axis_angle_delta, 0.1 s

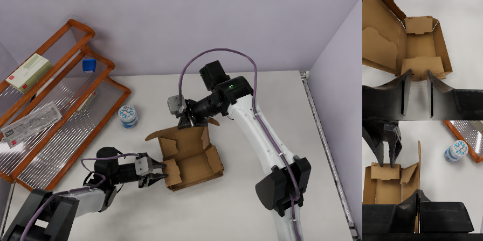R 425 -9 177, -13 80 -59, 95 26 15, 3. L 318 48 71, 18 -97 -17, -98 -18 -2, 30. Camera 58 13 918, 46 -3 -89, -4 -100 1

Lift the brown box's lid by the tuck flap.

right position: -2.0 -0.5 0.0; rotation: -0.43 0.90 0.00 3.3; gripper: 0.3
left position: 0.3 -0.4 -0.3; rotation: 0.54 0.59 0.60 1.6; gripper: 3.0
